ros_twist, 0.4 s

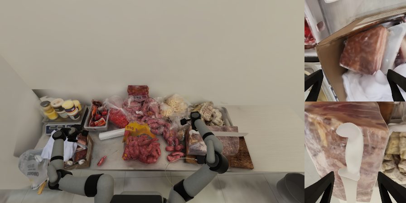R 527 -382 290, 0 -27 -96, 100 -3 1, 60. L 484 560 226, 25 7 -97, -97 9 -24, 89. Camera -69 -68 1206, 69 3 -73, 2 -100 -2

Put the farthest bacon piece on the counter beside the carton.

right_twist: {linear: {x: 0.000, y: 0.000, z: 0.000}, angular: {x: 0.00, y: 0.00, z: 0.00}}
right_gripper: {position: 0.060}
left_twist: {linear: {x: 0.000, y: 0.001, z: -0.025}, angular: {x: 0.04, y: -0.01, z: 0.02}}
left_gripper: {position: 0.090}
